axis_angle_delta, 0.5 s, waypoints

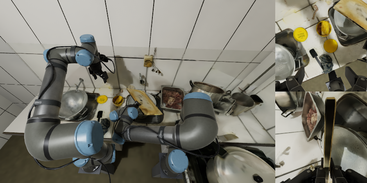R 415 -47 195, 65 -55 -52, -35 39 -85, 12. L 456 255 443, 1 0 -100, -40 -92 0, 88. Camera -121 -46 984, 67 2 -75, 4 -100 1

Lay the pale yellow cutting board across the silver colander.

right position: -0.6 0.7 -2.9; rotation: 0.93 0.11 -0.36 5.7; gripper: 0.0
left position: 0.0 0.0 0.0
